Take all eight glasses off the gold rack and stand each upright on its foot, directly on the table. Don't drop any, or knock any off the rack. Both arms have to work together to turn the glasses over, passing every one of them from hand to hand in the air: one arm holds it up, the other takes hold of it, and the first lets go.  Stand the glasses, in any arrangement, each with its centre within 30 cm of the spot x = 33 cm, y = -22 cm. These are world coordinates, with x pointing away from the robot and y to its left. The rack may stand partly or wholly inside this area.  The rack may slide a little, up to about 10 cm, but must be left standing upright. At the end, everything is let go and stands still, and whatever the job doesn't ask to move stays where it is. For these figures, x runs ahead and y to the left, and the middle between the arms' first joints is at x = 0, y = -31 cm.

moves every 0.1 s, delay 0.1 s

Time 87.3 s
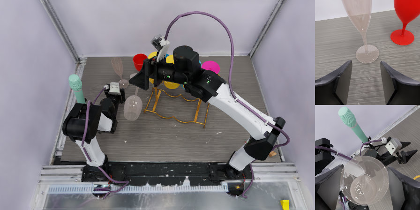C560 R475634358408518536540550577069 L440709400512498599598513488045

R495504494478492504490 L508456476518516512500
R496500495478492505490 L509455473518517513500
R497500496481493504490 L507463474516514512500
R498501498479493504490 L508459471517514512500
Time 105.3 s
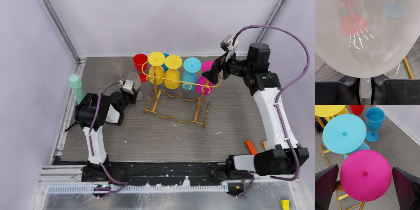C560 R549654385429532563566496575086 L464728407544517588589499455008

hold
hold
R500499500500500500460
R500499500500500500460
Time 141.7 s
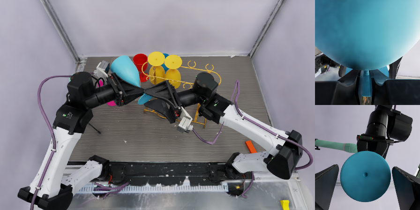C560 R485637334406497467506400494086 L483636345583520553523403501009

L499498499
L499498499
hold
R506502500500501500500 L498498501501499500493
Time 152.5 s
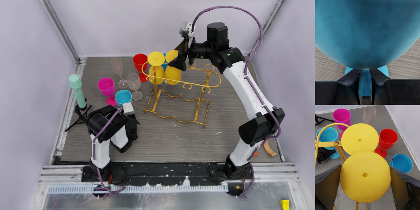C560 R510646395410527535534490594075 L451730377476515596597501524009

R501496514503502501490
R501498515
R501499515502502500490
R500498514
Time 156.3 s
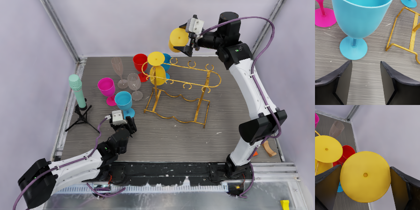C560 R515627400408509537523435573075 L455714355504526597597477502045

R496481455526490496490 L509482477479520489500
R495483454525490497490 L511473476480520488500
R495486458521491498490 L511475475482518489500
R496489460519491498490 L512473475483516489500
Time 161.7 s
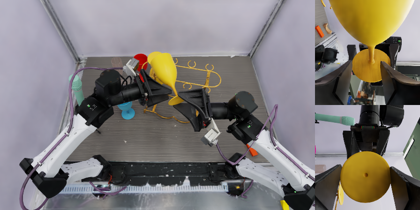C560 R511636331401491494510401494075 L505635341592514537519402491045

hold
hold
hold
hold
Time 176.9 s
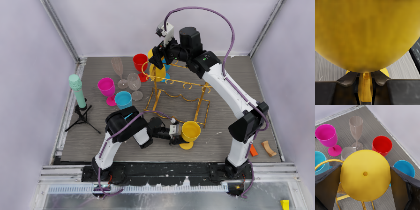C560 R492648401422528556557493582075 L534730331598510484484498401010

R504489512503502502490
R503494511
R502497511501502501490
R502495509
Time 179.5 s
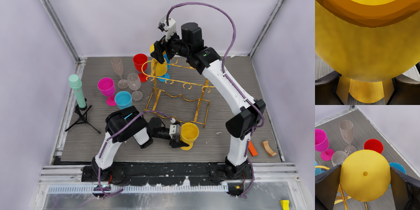C560 R495648409425526561561492579075 L534730331598510484484498401045

R505481515509501500490 L485486503
R504475510515501498490 L475480505
R504471506518500497490 L468476508
R505468501522500495490 L462479510502501500500
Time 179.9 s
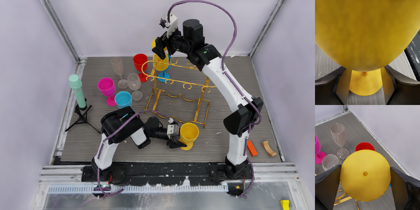C560 R496645413426523564562484577075 L528726331598510485485497401045

R505465496525500493490 L461482508502502502500
R505463489526500493490 L463478502498502503500
R506457482526500493490 L464474497494503503500
R505450476526499495490 L468475495491503503500
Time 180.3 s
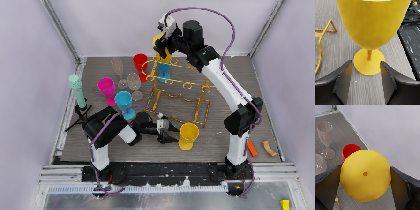C560 R498645416429520567559466573075 L517718334599510487487498401045

R503445471526497496490 L470474493487502504500
R504448470525497496490 L471475491482502505500
R505454470524497495490 L470473488478501505500
R504462475519498497490 L477482490481501505500
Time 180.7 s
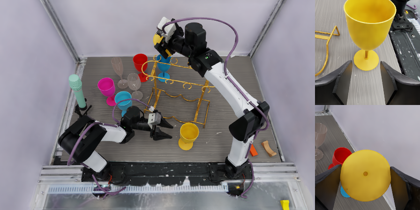C560 R498637410427511568554449567075 L509705334599508487488491401045

R503465473518497496490 L479482489479501505500
R503465470519497496490 L480480489477501505500
R504466465520496494490 L478470491476501505500
R504466468517496496490 L483471494481501503500
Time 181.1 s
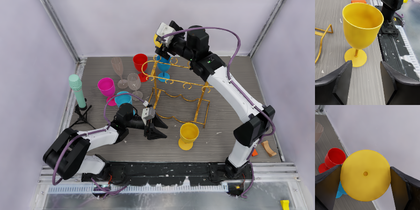C560 R498634405426509567548437561075 L503699331599509487490475404045

R504463465518496496490 L486465496481501502500
R505465463519495496490 L487464496479501503500
R504471457519495494490 L485458496477500504500
R503473463516495495490 L488462497483500502500
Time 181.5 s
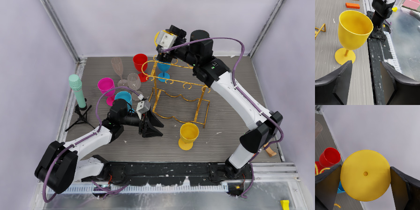C560 R499630397424506565541427554075 L499688330599508487491461408045

R503472461516495495490 L488462495482501502500
R504475459516496494490 L488464495479501503500
R504481454517495493490 L486457497477500504500
R503482460514496495490 L489461497483500502500
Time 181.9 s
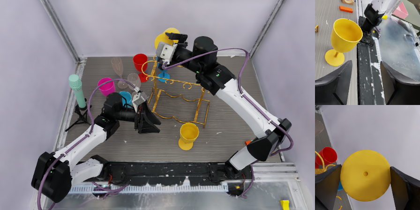C560 R499627388421504561532418547075 L497677330599507488493448415045

R505482459514496495490 L488460496482500502500
R506484458514497494490 L489461495480500502500
R506490451514497492490 L488453498478500502500
R505490459512497494490 L490460498483500501500
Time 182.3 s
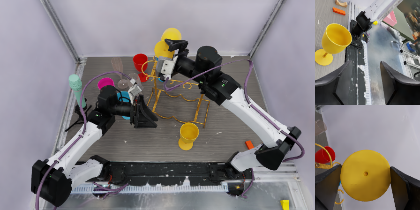C560 R499625376418503558524411538075 L494665330599506489495436423045

R508492459512498494490 L490461497483500501500
R509498459512498493490 L491463498481500502500
R507505453512498492490 L490456499479499502500
R506502461510498494490 L492463500483500501500
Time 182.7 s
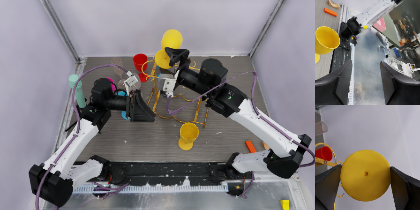C560 R499625364416502554517406529075 L492654329599505490497426433045

R508500462510499495490 L493468502481500501500
R510502462511500495490 L495471503479500502500
R509508456511499493490 L495465506478499501500
R508504464509499495490 L496470504484499501500
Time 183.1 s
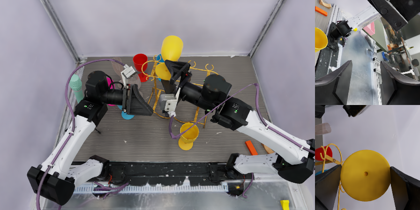C560 R500628351414502551510403521075 L491645330599504490498416445045

R511501467510500497490 L498473504483499501500
R513505467511501496490 L501474506480499501500
R511511461511500495490 L503472508479499501500
R511507460512499497490 L509476510478498501500
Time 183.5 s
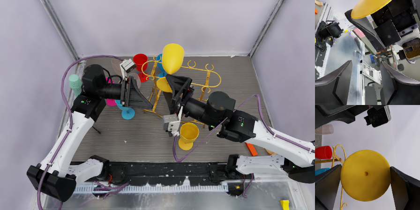C560 R501631339412503548503401512075 L491638331600503491499409459045

R513503467512500499490 L514480509479498501500
R513501474511501500490 L516484509481498501500
R511499482508502501490 L515486508485498501500
R509497487507502501490 L515488507490499500500
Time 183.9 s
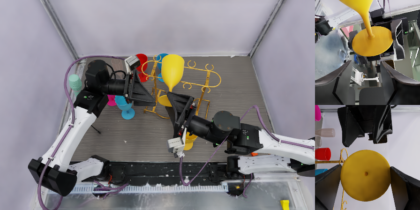C560 R503634329411501545499400501075 L495635333599504491502402478045

R508497491505502502490 L514489505494500500500
R507497492504501502490 L514491503495501499500
R506497492503500502490 L513492504497501499500
R506497492503500502490 L512492504498501499500
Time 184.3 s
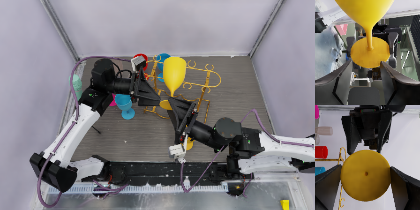C560 R504634326411500546498400497075 L499635333599504489502401486045

R506497491503499502490 L511492503499501499500
R505498491503499502490 L511492503499501499500
R505498492502499502490 L510491503499501498500
R504497494 L507490503
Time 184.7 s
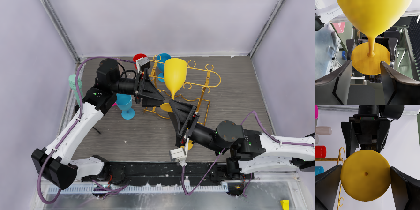C560 R504635325411499546498400495075 L502636333599504487503401490045

R504496495 L505490504
R503496497 L503491504
R503496497 L502492504
R503496497 L502493503
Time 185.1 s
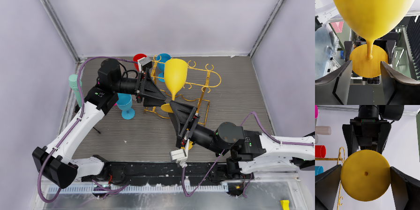C560 R505635324411499546498400494075 L503635333599503487502400491045

R503496497 L502493503
R503497497 L502493503
R502498498 L501494502
L501496500
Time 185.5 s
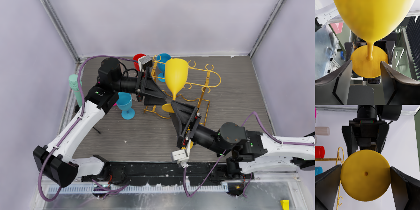C560 R505634323411497546500400494075 L503633334599503487501401490045

hold
hold
hold
hold
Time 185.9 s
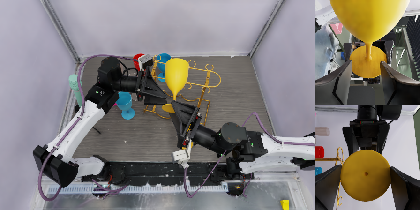C560 R506634323411497546501400494075 L503633334599502487501401489045

L506499499500502501500
L512498498500504501500
L515498498499505501500
L514503499498505502500
L511504499498504502500
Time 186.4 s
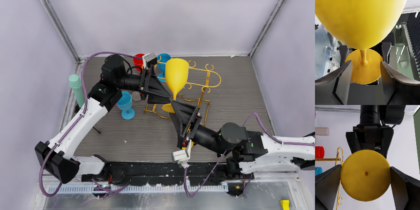C560 R506634323411497546501400494075 L507632333598502482500401489045

L509503499499503501500
L508502498499503501500
L506502498
L506501499500502501500
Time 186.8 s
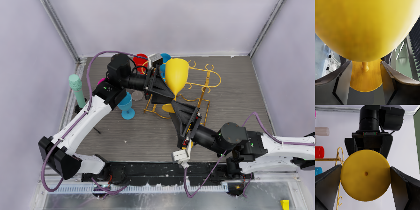C560 R506634323411497546501400494075 L510632333598503479500401490045

L506502499500502501500
L505502499
L503504500
L501504500
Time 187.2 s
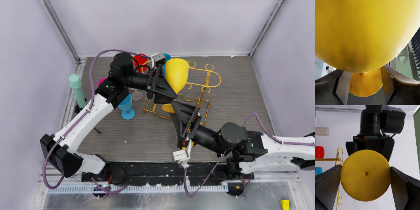C560 R506634323411497546501400494075 L512631332597503477500401489045

L500504501
L500503500
L500504501
L500503501
L500503501
L500502500
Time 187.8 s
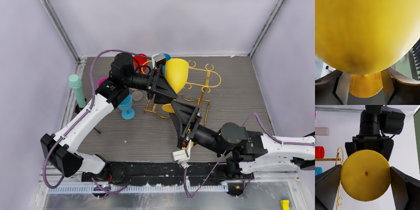C560 R505634323411497546500400494075 L512632332597503477501400490045

hold
hold
hold
hold
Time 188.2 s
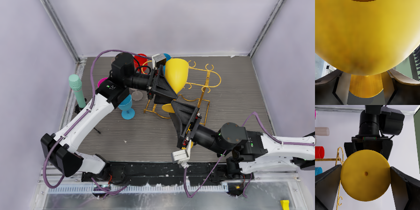C560 R505634323411497546500400494075 L512632332597504477501401490045

L500500500500500500460
L500500500500500500460
L500500500500500500468
L499499500500500500492
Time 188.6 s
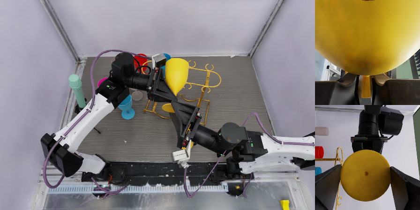C560 R505634323411497546500400493075 L512632332597504477501401490009

L499499500500500500492
L499499500500500500492
R500501500500500500514
R500501500500500500513
R500501500500500500513
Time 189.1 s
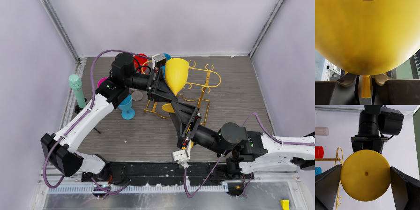C560 R505634323411497546500400493085 L512632332597504477502401490009

hold
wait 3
R501500494500498501500 L501499502
R503500488500496501500 L501499504
R508501480500492503500 L495501505508499497492
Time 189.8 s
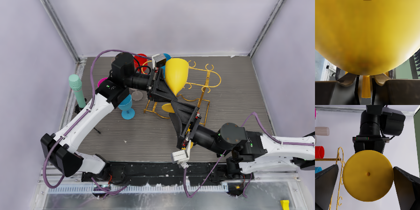C560 R505635323411497545500400493086 L512632332597504477501401490009

R513500475500490504500 L489505507515497496492
R516500477499491505500 L480512504523497494492
R516498481499493506500 L473519502527496494492
R513499487499496505500 L469530493529498494492
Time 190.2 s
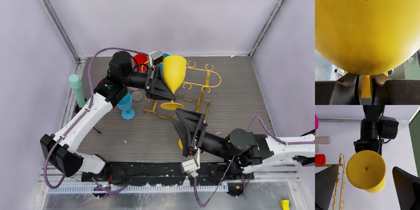C560 R509635315407493535505400494086 L508634335598504482499403475009

R512500492498499504500 L470537488530500495492
R508497497498501504500 L478532489524502496492
R508495500498503504500 L483536491522502497492
R508495502497504504500 L485540492522501497492
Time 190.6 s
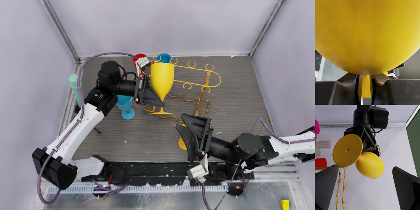C560 R512635313406491534508400495086 L501641333599504485496412453009

R508496501497504504500 L485544492520501498492
R509495502497504505500 L487546493520500498492
R509495504497505505500 L491546495521500498492
R509494505497506505500 L493552496522499498492
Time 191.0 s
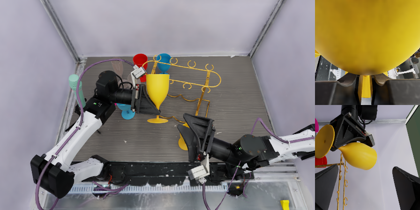C560 R514635312408490537510401496086 L497654330599505487496422438009

R506494504497505504500 L495539499516499498492
R506494504497505504500 L497538503517498498492
R506495505497506504500 L499538507518497497492
R508494506497506504500 L500549508519497498492
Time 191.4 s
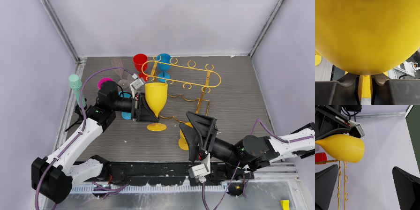C560 R515634314410488541512401497086 L496665330599506488495432427009

R507494505497505504500 L500541507515497498492
R507494505497505503500 L502539508517497498492
R506494505497506504500 L504541510518497498492
R506494505497506504500 L505550511519497498492
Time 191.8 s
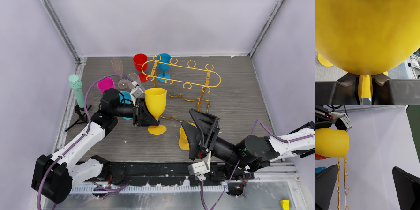C560 R517633315413487547514401499086 L497676332599506491496444418009

R505494505497505504500 L504543509515498499492
R504494505497506503500 L505541509516498499492
R503495505497506502500 L506539508519498498492
R503494505497507502500 L507547507520498499492
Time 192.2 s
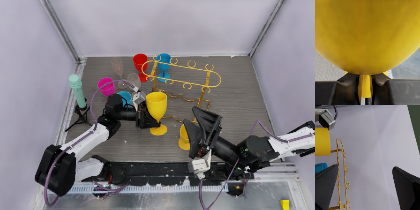C560 R519633317416486552517401500086 L498688336600507495499455411009

R503493504498506503500 L505541504516498499492
R505490504497506504500 L505538505517498500492
R507489505497506504500 L506536506520497499492
R507489506497507504500 L507544506521497500492
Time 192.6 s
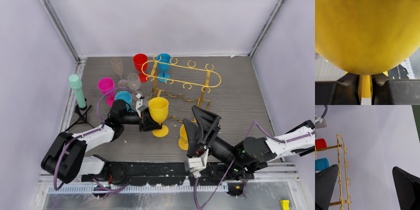C560 R519633318419486557517401501086 L500700339600508498501468405009

R506489505498505504500 L504539503516498501492
R505488505497505504500 L503536503517497501492
R505488504498505504500 L503531504519497500492
R505489505497506503500 L504535502518497501492
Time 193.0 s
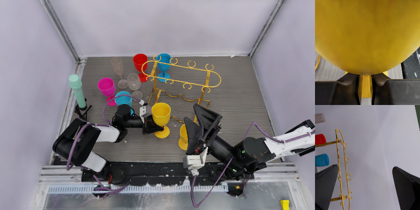C560 R520632319422486562519402501086 L502712342599511502504481402009

R505490504498505503500 L502534500515498502492
R505490504498504503500 L501525500513498501492
R505490503498504503500 L500517499512498500492
R504490503498503503500 L499515496509498500492
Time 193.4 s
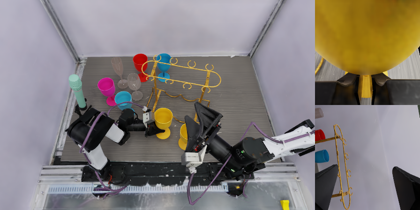C560 R521632321426486565520402502086 L503723344599514506507492401009

R503490502498503503500 L498515493506499501492
R503491502499502502500 L498512492505499501492
R503491502499502502500 L497510492503499501492
R503491502499502502500 L497511491
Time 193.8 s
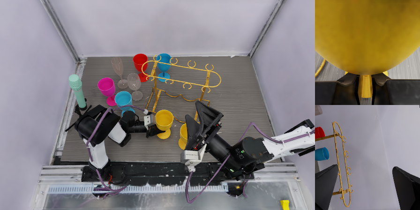C560 R521632321427486568521402502086 L504726344599514508509498400009

R503490502499503503500 L496512491
R503490502499503502500 L496514490
R503491502499502502500 L496510489
R503491501 L496506489
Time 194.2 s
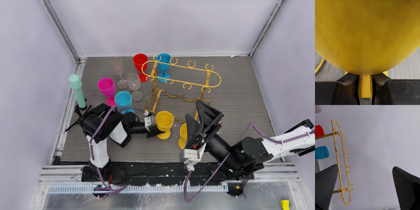C560 R521631322429487569521402503086 L503729345598515509510498400009

R503491501 L496502489
R502492500 L496502489
R502492500 L496503489
R501494500 L496504489
